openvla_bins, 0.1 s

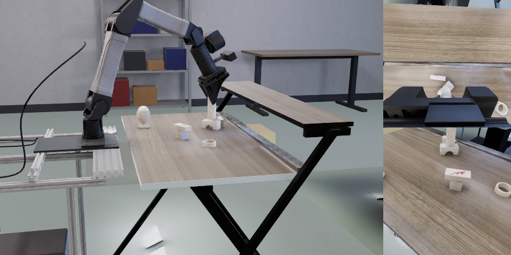R 70 -97 1583, 46 83 32, 25 22 -94, 27. Camera 382, 0 -97 -24

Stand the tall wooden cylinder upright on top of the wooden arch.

128 129 128 128 128 128 76
